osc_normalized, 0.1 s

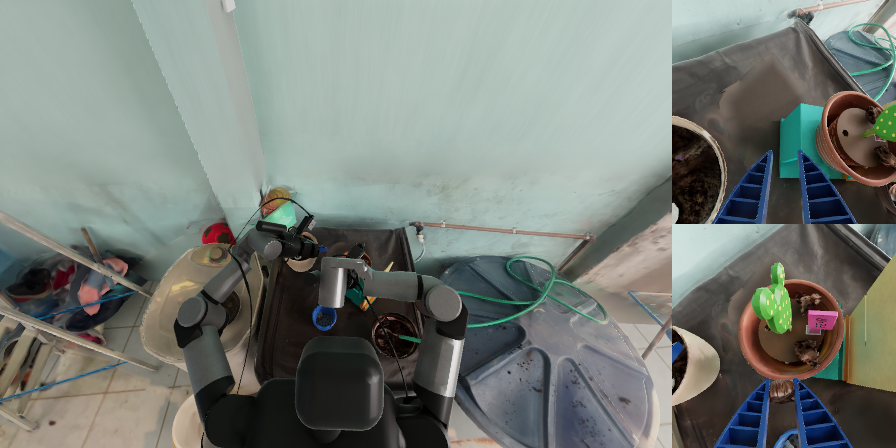R 458 -53 235, 60 -17 -78, -52 -82 -22, 20. L 567 37 224, 41 -65 -64, -60 -72 35, 21. Camera -51 -15 1063, 67 0 -75, 2 -100 1

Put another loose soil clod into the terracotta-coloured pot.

[0.022, -0.007, -0.011, 0.000, 0.000, 0.000, 0.73, 0.000, 0.000, 0.000, 0.000, 0.000, 0.000, 0.57]
